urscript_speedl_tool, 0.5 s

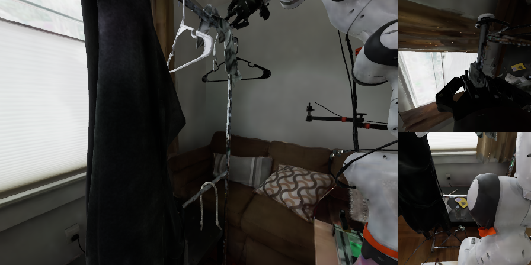R 130 -368 859, -74 44 51, 37 90 -24, 35. Camera 840, 0 19 98, 100 -1 0

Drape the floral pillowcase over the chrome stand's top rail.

speedl(in_tool([0.000, 0.000, 0.001, 0.00, 0.00, 0.00]), a=5)
rq_move(254)
